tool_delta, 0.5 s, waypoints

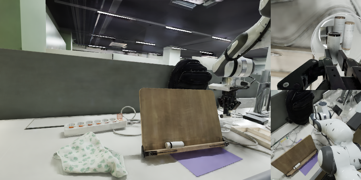R 569 201 787, 3 100 0, -24 1 97, 20. Camera 308, 1 12 99, 100 -7 0

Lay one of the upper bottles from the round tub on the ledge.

R551351483492503497480
